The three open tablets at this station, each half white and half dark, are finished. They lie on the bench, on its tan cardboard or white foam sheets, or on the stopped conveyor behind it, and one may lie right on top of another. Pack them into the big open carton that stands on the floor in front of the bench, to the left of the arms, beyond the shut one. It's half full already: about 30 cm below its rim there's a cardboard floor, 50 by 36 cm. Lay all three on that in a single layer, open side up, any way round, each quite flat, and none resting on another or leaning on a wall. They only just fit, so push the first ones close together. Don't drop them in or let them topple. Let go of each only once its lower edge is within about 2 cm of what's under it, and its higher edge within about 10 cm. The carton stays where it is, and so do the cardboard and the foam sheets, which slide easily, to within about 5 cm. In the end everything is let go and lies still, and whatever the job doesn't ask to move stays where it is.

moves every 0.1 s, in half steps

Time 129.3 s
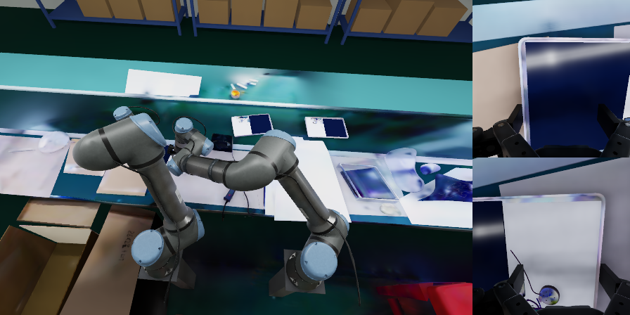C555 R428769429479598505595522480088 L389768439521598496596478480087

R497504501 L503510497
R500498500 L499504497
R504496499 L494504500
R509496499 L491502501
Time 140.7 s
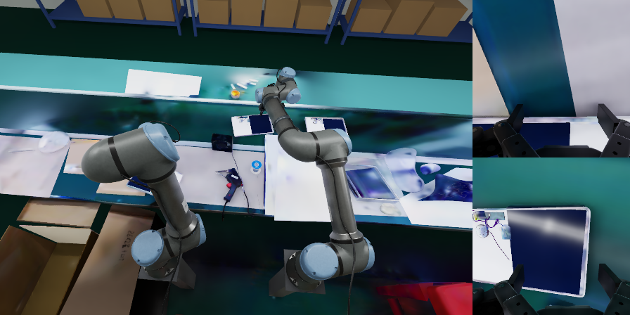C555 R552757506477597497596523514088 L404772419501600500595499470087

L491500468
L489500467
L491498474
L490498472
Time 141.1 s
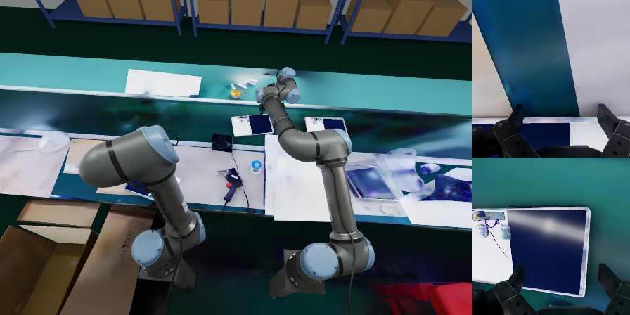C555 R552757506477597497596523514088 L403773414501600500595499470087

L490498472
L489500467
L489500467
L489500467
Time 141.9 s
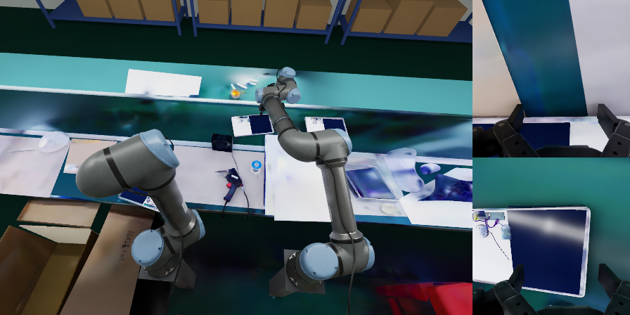C555 R552757506477597497596523514088 L399772403501600500595499470087

L490500472
L489500467
L489498467
L491500468
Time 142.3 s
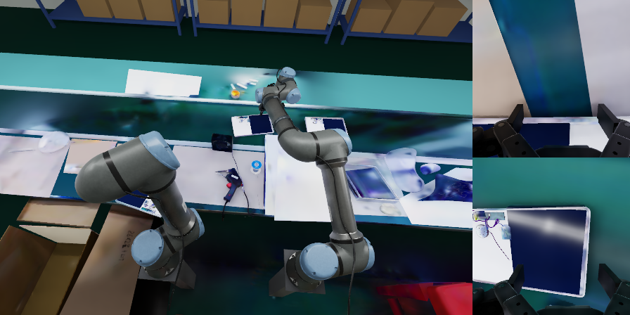C555 R552757506477597497596523514088 L397772398501600500595499470087

L491500468
L489500467
L490498472
L495488488
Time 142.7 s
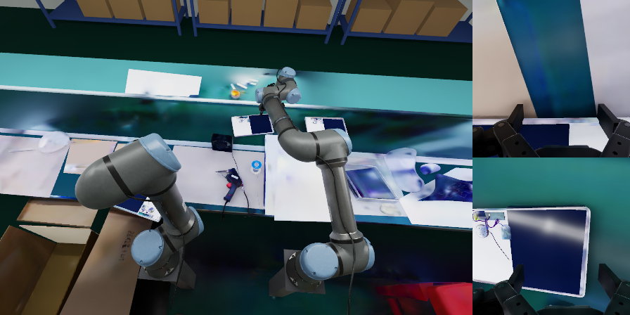C555 R552757506477597497596523514088 L396772392501600500595499470087

L501478503
L503468509
L503468511
L501468504
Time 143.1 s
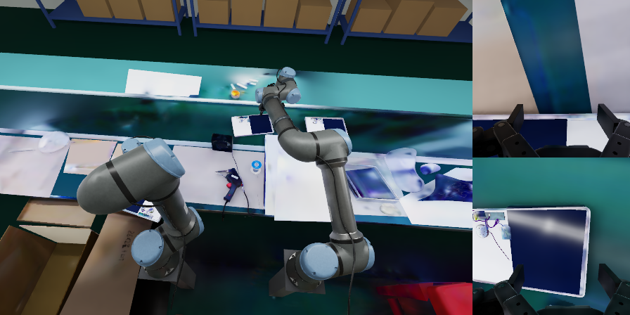C555 R552757506477597497596523514088 L396768393501600500595499470087

L499468497
L497466491
L497466491
L497468491
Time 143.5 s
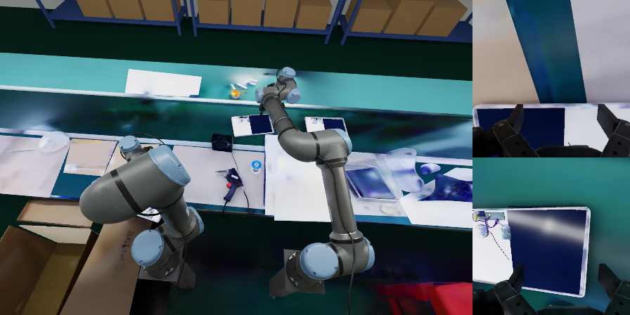C555 R552757506477597497596523514088 L396762392501600500595499470087

L496468492
L495476494
L497474495
L498474493
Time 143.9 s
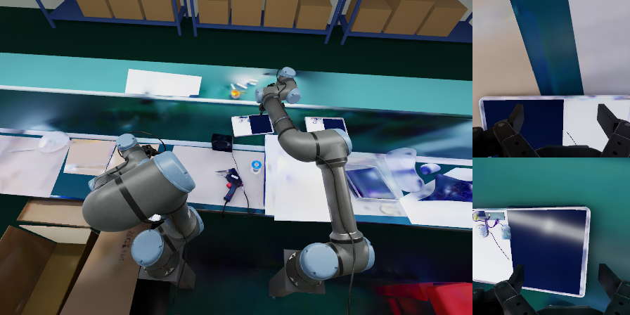C555 R552757506477597497596523514088 L395757391501600500595499470087

L497466491
L495468490
L495466490
L496468492
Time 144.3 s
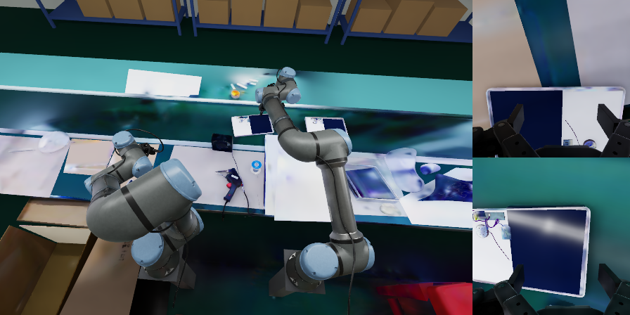C555 R552757506477597497596523514088 L395752389501600500595499470087

L497476495
L497476495
L496472492
L497466491
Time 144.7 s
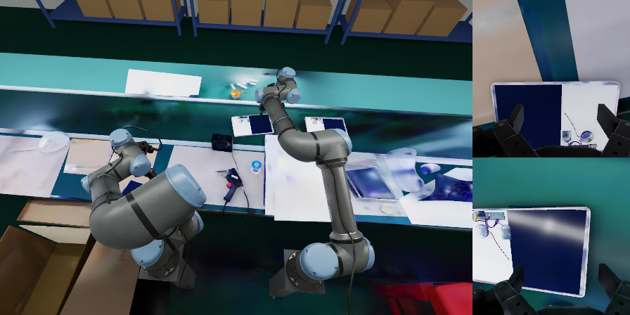C555 R552757506477597497596523514088 L394747388501600500595499470087

L497468491
L497468491
L495466490
L496474492
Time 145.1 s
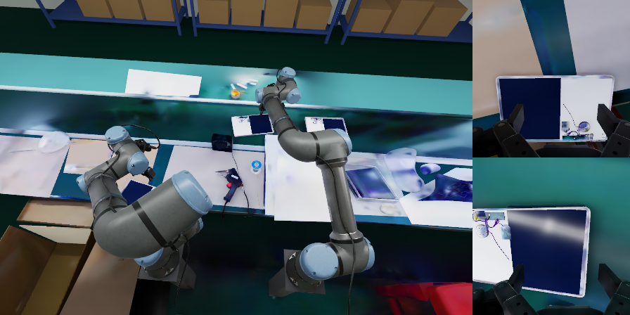C555 R552757506477597497596523514088 L394742386501600500595499470087

L497476495
L498474493
L497468491
L495466490
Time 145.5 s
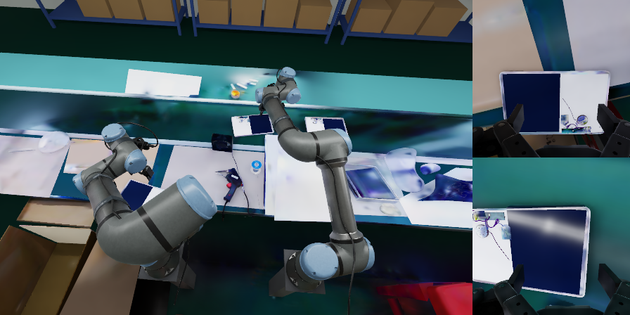C555 R552757506477597497596523514088 L393737385501600500595499470087

L496468492
L496466492
L498476493
L497486495
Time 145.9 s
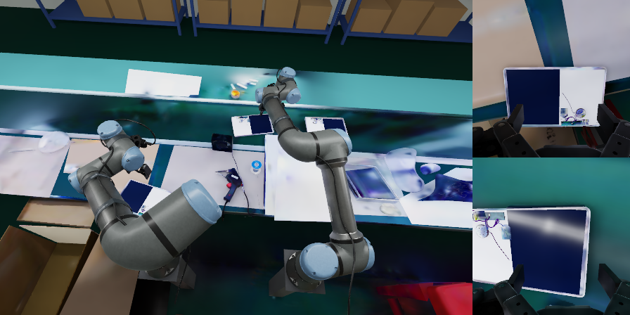C555 R552757506477597497596523514088 L393731384501600500595499470087

hold
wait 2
L499502497
L493512489499494496500
L485526474497484489500
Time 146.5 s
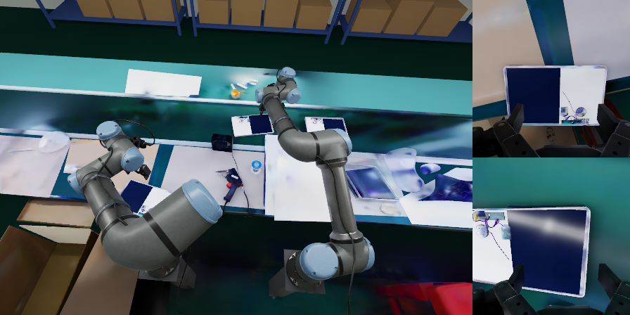C555 R552757506477597497596523514088 L392732382502600500596498472087

L478540462496474480500
L478550449496466474500
L478556443497460468500
L480558437501452465500
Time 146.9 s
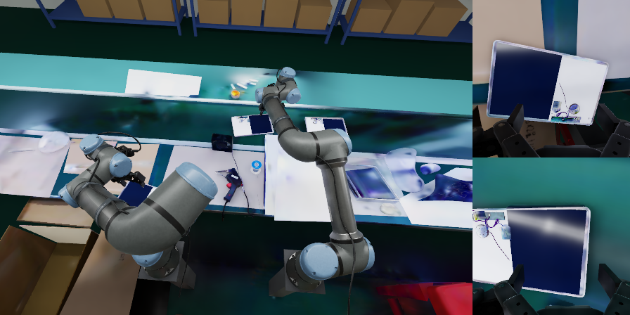C555 R552757506477597497596523514088 L388739375516599499598484490087

L484556436504446461500
L487554440507442458500
L492548445509438457500
L491542453513434458500
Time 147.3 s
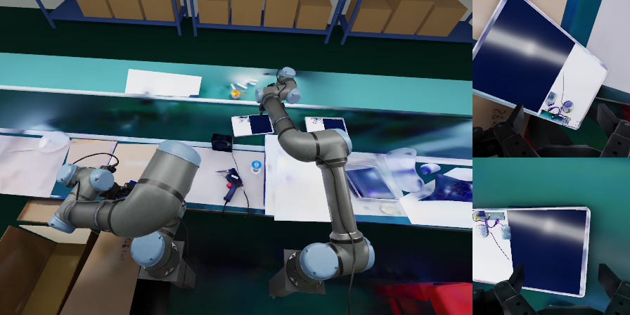C555 R552757506477597497596523514088 L385749364539591513588459523087

L493534460517432459500
L491526470521432460500
L486518477524434463500
L481510486525434468500
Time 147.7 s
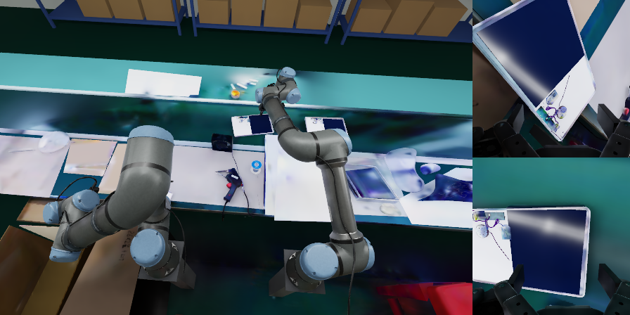C555 R552757506477597497596523514088 L383754357548575546555434551087

L476506488523438472500
L475502492522444477500
L473498492520452481500
L476496495517460484500
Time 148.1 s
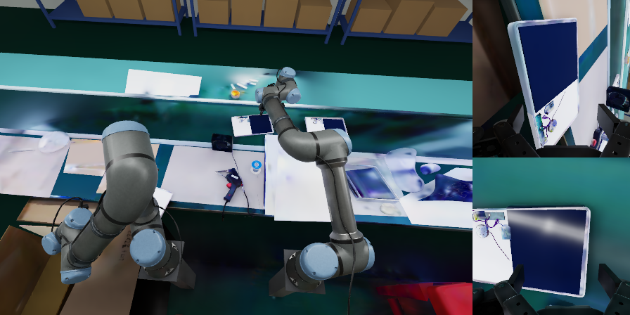C555 R552757506477597497596523514088 L378754355537561570526421555087

L480496496514470488500
L488498498508482494500
L496500501503492497500
hold
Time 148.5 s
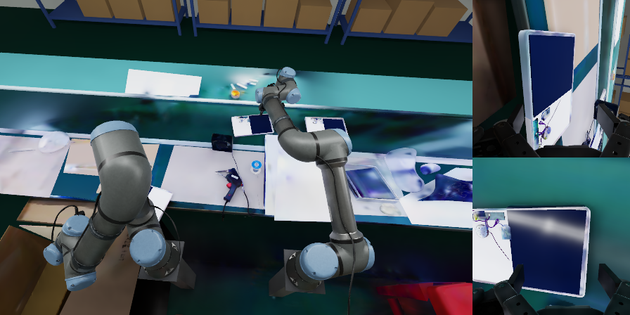C555 R552757506477597497596523514088 L375754355531556577517417553087

hold
hold
hold
L501512503504500499500
L503522505509500499500
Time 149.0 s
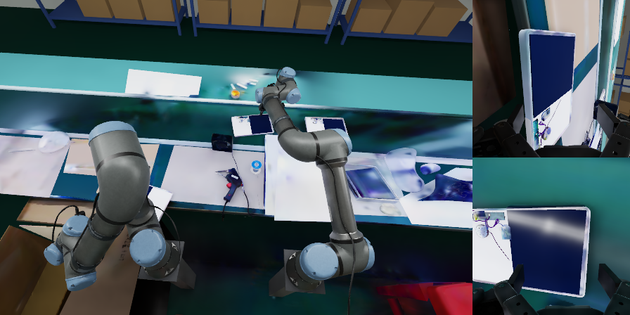C555 R552757506477597497596523514088 L376755355531555578516416552087

L502530507511500497500
L502530507512500495495
L502530507512502495495
L502528507512502495500
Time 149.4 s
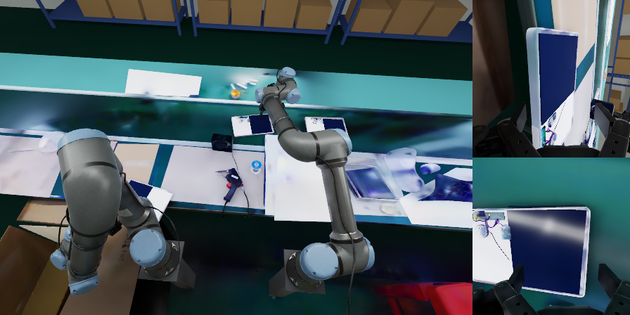C555 R552757506477597497596523514088 L376760357533548581515412546082

L502528507509502497500
L503528509509500497500
L503528509509500497500
L505522518509500499493
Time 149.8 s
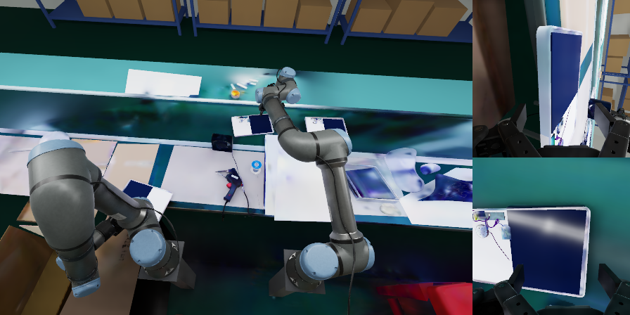C555 R552757506477597497596523514088 L376765358534542584513409540082

L507516523504500499493
L509512526503500499493
L511508526501500498494
L510506528501500498494
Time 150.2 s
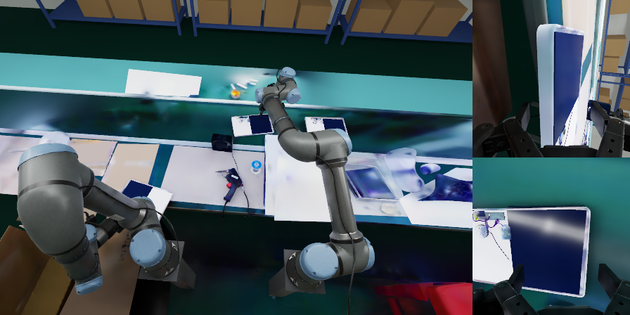C555 R552757506477597497596523514088 L378767362535541585512409539075

L509504530500500500494
L505490516500500500490
L501476504500500500490
L499470496500500500490
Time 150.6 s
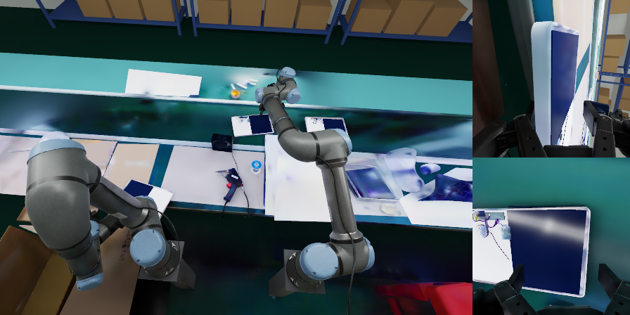C555 R552757506477597497596523514088 L379765366535540585512409539059

L497470495500500500487
L497470495500500500487
L497468495500500500487
L497470497500500500486
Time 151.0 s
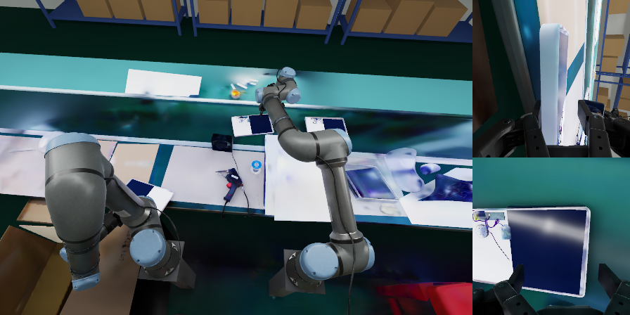C555 R552757506477597497596523514088 L379760365535540585512408538045

L498468499499500502486
L498470499499500502488
L498480499500500500467
L498492499500500500467
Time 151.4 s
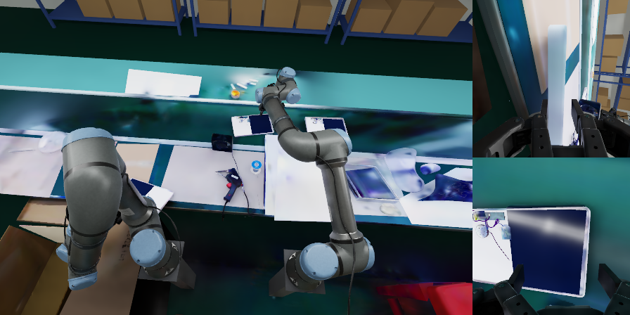C555 R552757506477597497596523514088 L379755365535541585513409539030

L498500499500500500469
L500500500500500500482
L500500500500500500482
L500500500500500500482
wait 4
L501488498
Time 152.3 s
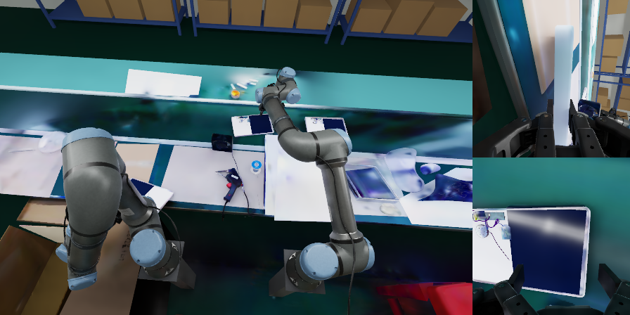C555 R552757506477597497596523514088 L379755365535540585513409539018

L499476496
L498466493
L496468492
L495468494
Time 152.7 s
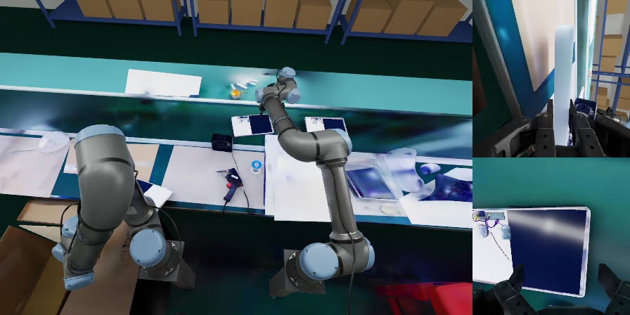C555 R552757506477597497596523514088 L378750364535540585513409538018

L497468495
L497468495
L498468493
L496468492
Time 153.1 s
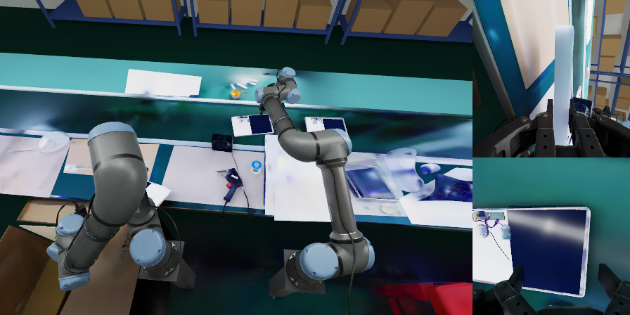C555 R552757506477597497596523514088 L378745363535540585513409538018

L496466492
L497466495
L497466495
L499480496
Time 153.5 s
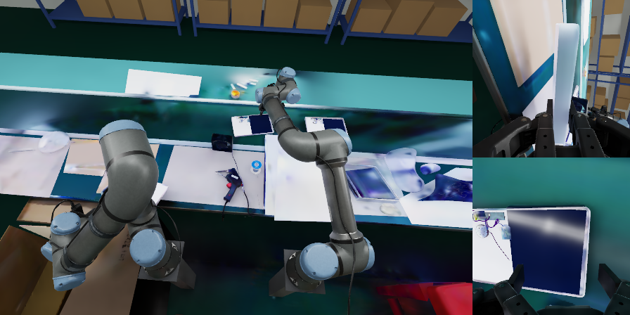C555 R552757506477597497596523514088 L378738362535540585513409539018

L499492497
hold
hold
hold
L469498511
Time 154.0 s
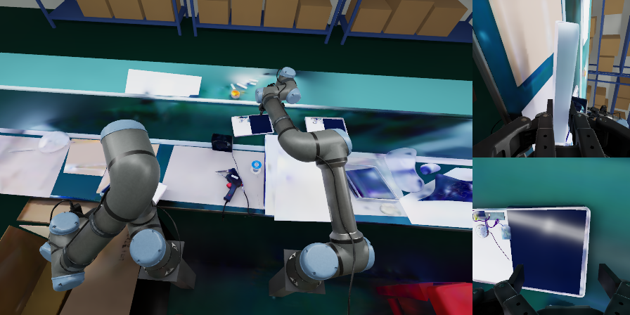C555 R552757506477597497596523514088 L378738362535541585513409539018

L400498544498500499490
L341498593
L356500606
L427500567
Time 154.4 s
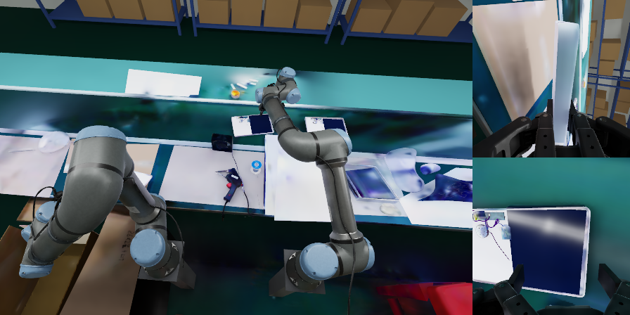C555 R552757506477597497596523514088 L355738376535541584512409539018

L481500519
hold
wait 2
L480496490
L430486462494498500490
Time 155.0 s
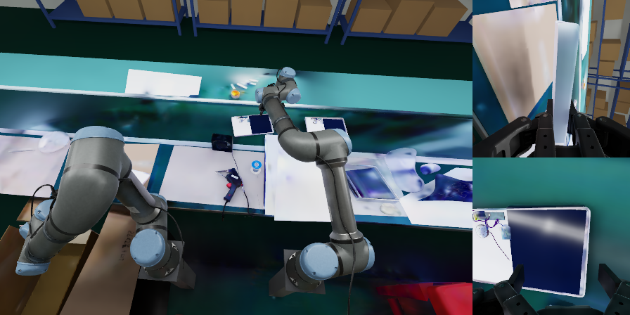C555 R552757506477597497596523514088 L353738377535541584512409539018

L369474424485494502490
L326464392477492501490
L323460376475490501490
L348464382477490499490
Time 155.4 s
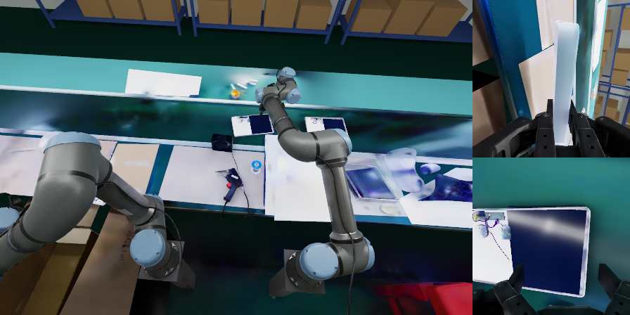C555 R552757506477597497596523514088 L323731357530553579511415552018

L399474414485492500490
L454490460494498498490
L488498490
hold
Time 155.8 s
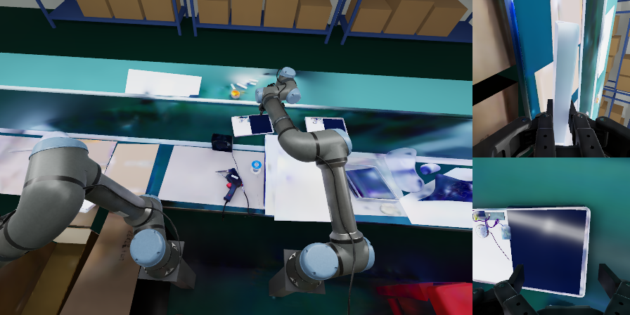C555 R552757506477597497596523514088 L313729349529556578509418556018

hold
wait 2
L477514480496498501490
L424548428487494500490
L363592361479488500490
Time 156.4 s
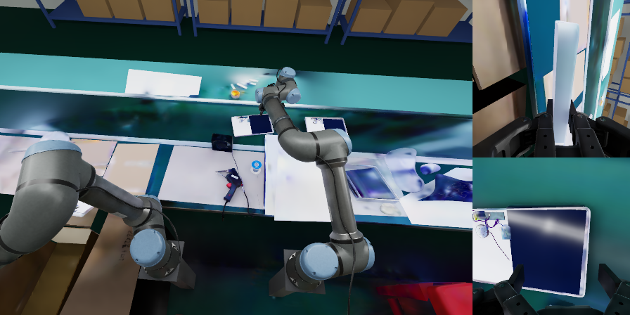C555 R552757506477597497596523514088 L309731346528558576509419558018

L332626314473484500490
L347634312473484498490
L396602361480488498490
L454552433490494499490
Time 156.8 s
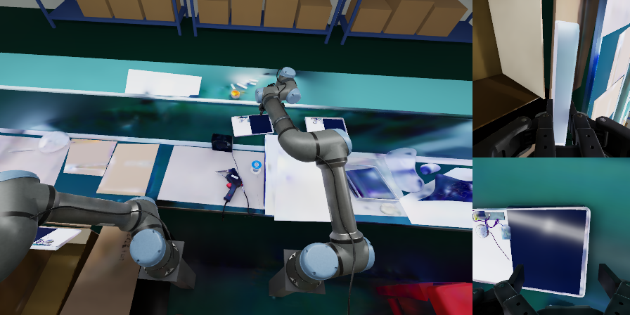C555 R552757506477597497596523514088 L281754313522570568502430571018

L489514482
hold
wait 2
L492512498
L475544494
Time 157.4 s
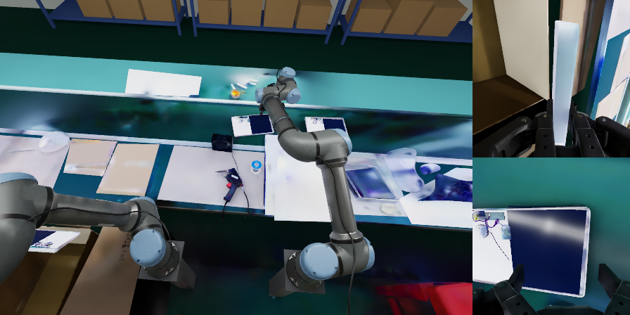C555 R552757506477597497596523514088 L280755312521571568502431572018

L449594488503500499490
L431646487506500500490
L422688488506500500490
L428722495506500500490
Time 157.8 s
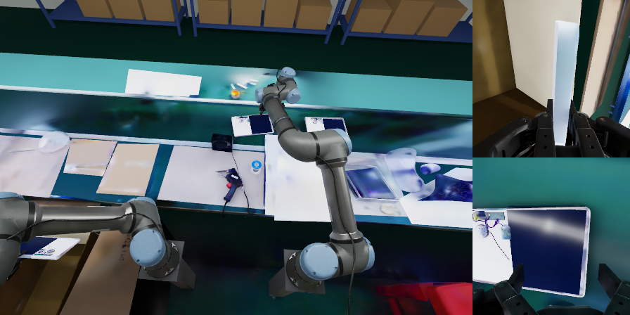C555 R552757506477597497596523514088 L270778309521569569502429570018

L441742503506498500490
L459750510508498500490
L478738516506498500490
L495712522506500500490
